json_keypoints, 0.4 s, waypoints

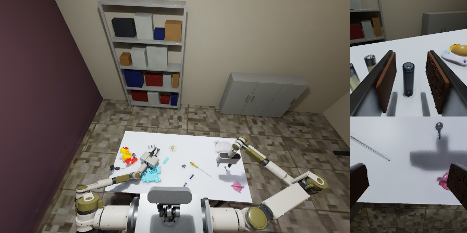R 382 -412 190, -3 1 -100, -2 -100 -1, 84. L 576 142 57, 87 -46 -16, -47 -88 0, 31. Camera -73 -5 1317, 65 -1 -76, 1 -100 2
{"right": {"points": [385.0, -412.6, 309.7, 383.1, -359.7, 190.1, 380.8, -463.7, 189.4]}, "left": {"points": [471.5, 197.4, 76.3, 564.2, 119.3, 57.3, 588.2, 164.6, 57.4]}}

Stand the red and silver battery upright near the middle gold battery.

{"right": {"points": [385.1, -412.7, 309.7, 383.1, -359.7, 190.2, 380.7, -463.6, 189.3]}, "left": {"points": [438.0, 235.5, 125.5, 534.2, 163.3, 95.6, 557.7, 220.4, 97.3]}}
